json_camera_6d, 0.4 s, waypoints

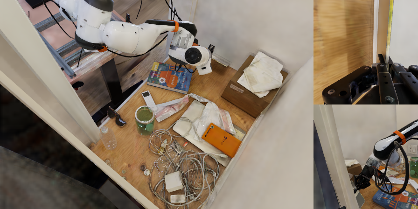R 295 -270 1168, 43 -20 88, 42 -82 -39, 6. Camera 997, 2 -47 -88
{"arm": {"position": [0.295, -0.270, 1.168], "rotation": [-0.800, -0.538, 0.267, 0.422, -0.820, -0.388], "gripper": 0.006}}

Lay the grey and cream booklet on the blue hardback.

{"arm": {"position": [0.214, -0.245, 1.106], "rotation": [-0.845, -0.481, 0.233, 0.379, -0.847, -0.374], "gripper": 0.000}}
